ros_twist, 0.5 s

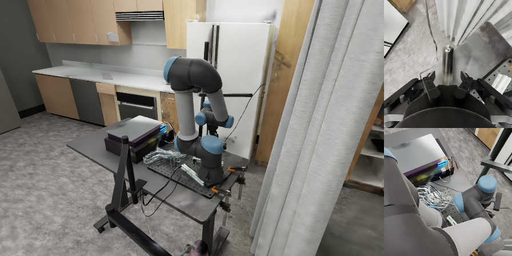R 235 -212 63, -6 -17 -98, -95 32 0, 70. Camera -732 590 785, 76 -48 -44, -54 -84 0

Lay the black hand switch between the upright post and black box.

twist: {linear: {x: 0.001, y: -0.005, z: -0.025}, angular: {x: 0.00, y: 0.00, z: 0.00}}
gripper: {position: 0.070}
